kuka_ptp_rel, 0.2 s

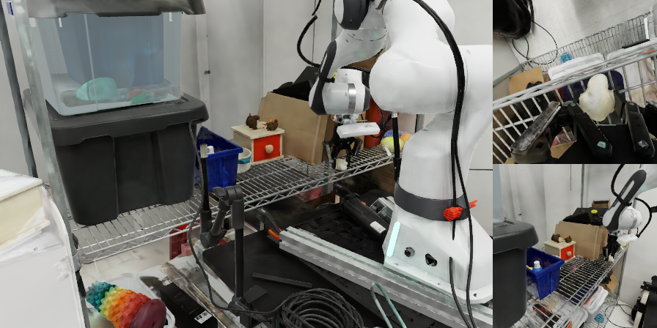R joints -25 54 -6 -93 8 152 -18, 591 -356 13, 6 -5 -100, 30 95 -3, 50. Camera -428 650 569, 80 -48 -37, -52 -85 -1

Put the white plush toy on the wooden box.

PTP_REL {A1 0.02, A2 -0.36, A3 0.02, A4 -0.60, A5 0.01, A6 0.24, A7 -0.01}
GRIP(9.7)
